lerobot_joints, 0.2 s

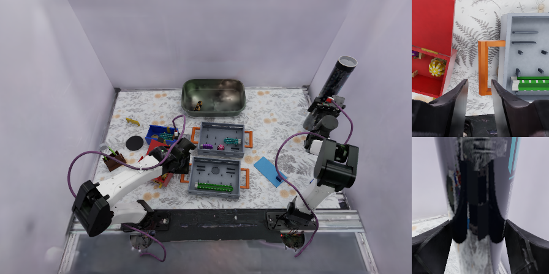R joints -20 99 44 68 1 -1, 464 -480 228, 91 -35 22, -37 -93 1, 66. L joints -45 69 50 -48 -17 -34, 198 155 105, 48 -4 -88, -11 -99 -1, 31. Camera -196 38 975, 54 1 -84, 0 -100 -1
{"right_j1.pos": -20.3, "right_j2.pos": 99.4, "right_j3.pos": 43.7, "right_j4.pos": 68.2, "right_j5.pos": 1.2, "right_j6.pos": -0.7, "right_grip.pos": 70, "left_j1.pos": -44.6, "left_j2.pos": 69.0, "left_j3.pos": 50.5, "left_j4.pos": -48.3, "left_j5.pos": -17.2, "left_j6.pos": -34.1, "left_grip.pos": 33}

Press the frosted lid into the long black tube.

{"right_j1.pos": -20.4, "right_j2.pos": 103.0, "right_j3.pos": 42.3, "right_j4.pos": 75.5, "right_j5.pos": 0.9, "right_j6.pos": 0.2, "right_grip.pos": 53, "left_j1.pos": -44.6, "left_j2.pos": 69.0, "left_j3.pos": 50.5, "left_j4.pos": -48.3, "left_j5.pos": -17.2, "left_j6.pos": -34.1, "left_grip.pos": 34}
